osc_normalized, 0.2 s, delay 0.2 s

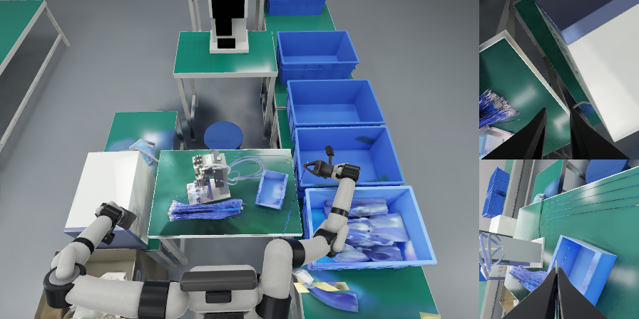R 529 -371 221, 51 72 -47, 17 -62 -76, 1. L 313 427 182, 30 14 -94, 42 87 26, 20. Camera -90 -46 1288, 53 -2 -85, -3 -100 0

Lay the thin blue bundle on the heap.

[-0.106, 0.147, 0.011, -0.054, -0.013, 0.178, 1.00, -0.002, 0.018, 0.003, -0.009, -0.002, 0.010, 0.54]
